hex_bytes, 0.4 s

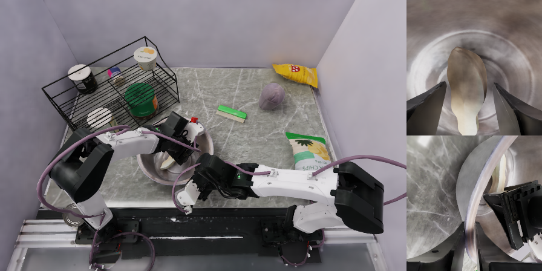R -8 760 292, -61 76 23, -54 -61 58, 15. L -70 830 410, 36 87 33, 66 2 -76, 64. Camera 861, 2 86 51, 100 -2 0

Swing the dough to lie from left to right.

800800800800800800EBA7FD7FF8038008008005D7
